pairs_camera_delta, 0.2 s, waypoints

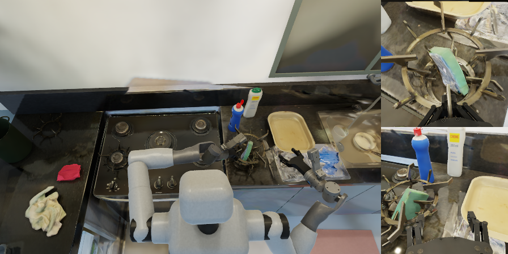R 478 131 1151, -40 -56 72, 90 -36 23, 72. L 252 136 1239, 64 5 77, 52 71 -48, 5. Camera 1229, -2 -55 -83

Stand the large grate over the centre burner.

L: position x=+0 y=+0 z=-1 rotation rx=+0.2 ry=+0.1 rz=-0.1 grip=-5
